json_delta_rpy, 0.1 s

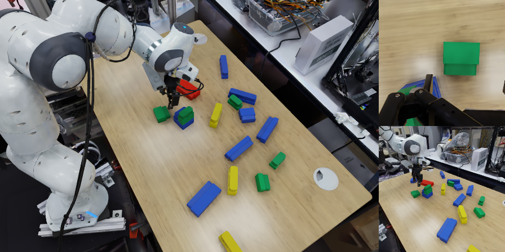R 391 258 100, -26 -1 -96, -5 100 1, 88. Camera 244 -407 978, 19 50 -85, 94 -35 0

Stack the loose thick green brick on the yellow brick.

{"arm": {"position": {"x": -2.7, "y": -0.5, "z": -7.9}}}
